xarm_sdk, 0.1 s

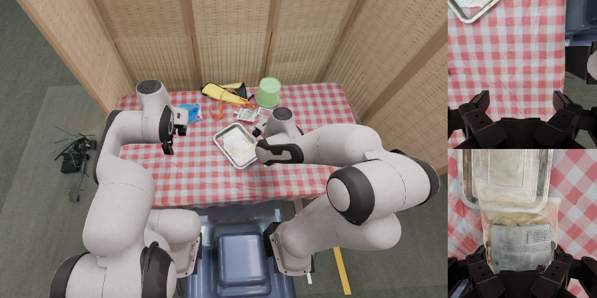R 366 -164 126, 2 1 -100, 64 -77 1, 74. L 329 250 310, 0 1 -100, -100 1 0, 85. Camera -134 43 1132, 46 0 -89, -2 -100 -1
right.set_servo_cartesian([366.2, -164.1, 126.2, 179.7, -1.0, 39.8])
right.set_gripper_position(739)
left.set_servo_cartesian([328.9, 249.7, 310.1, -179.8, 0.3, -90.7])
left.set_gripper_position(849)

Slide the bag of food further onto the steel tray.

right.set_servo_cartesian([392.9, -124.0, 126.4, 180.0, -0.2, 12.0])
right.set_gripper_position(740)
